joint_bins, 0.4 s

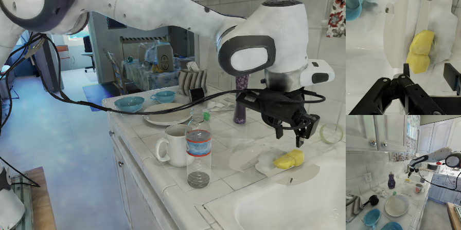R joints -24 41 -9 -77 20 132 -41, 707 -372 90, 31 1 -95, -1 100 1, 53. Camera 168 -688 405, 47 79 -38, 85 -53 -6

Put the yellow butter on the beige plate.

127 142 130 134 130 136 126 151
